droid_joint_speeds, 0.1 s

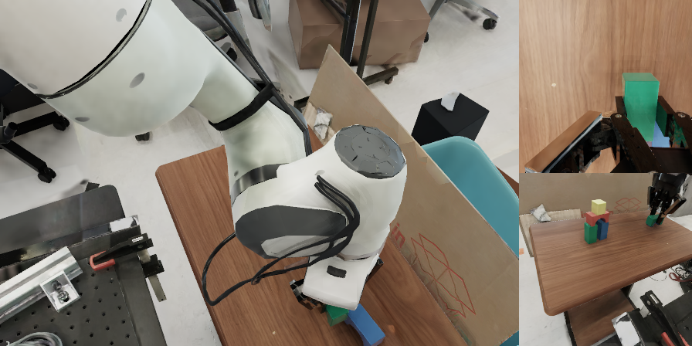R joints 3 31 -11 -118 11 149 71, 587 -83 53, 1 1 -100, 100 5 1, 29. Camera 373 -326 727, 24 59 -77, 93 -38 0

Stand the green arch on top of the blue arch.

[-0.20, 0.27, 0.04, 0.56, 0.02, -0.27, -0.41, 1.00]
